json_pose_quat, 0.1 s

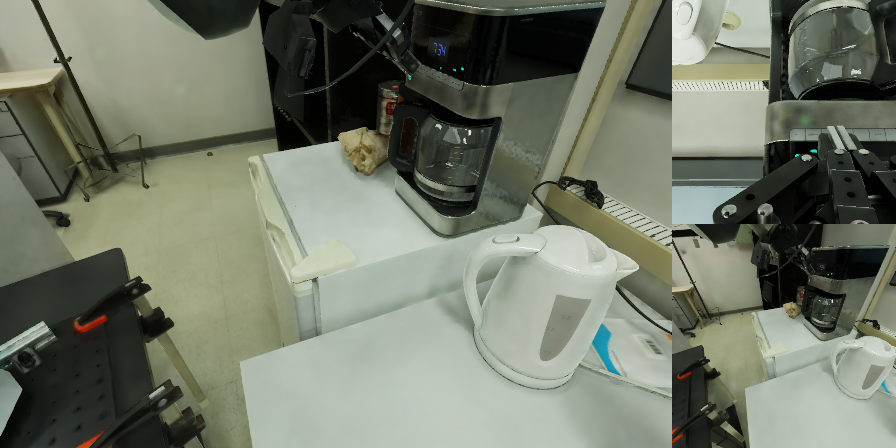R 638 15 297, 73 -13 -66, 19 98 1, 0. Camera 289 -362 417, 40 68 -61, 85 -53 -2
{"arm": {"position": [0.638, 0.015, 0.297], "rotation": [0.408, 0.090, 0.908, -0.034], "gripper": 0.000}}

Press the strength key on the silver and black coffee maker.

{"arm": {"position": [0.604, 0.013, 0.306], "rotation": [0.407, 0.092, 0.908, -0.040], "gripper": 0.040}}
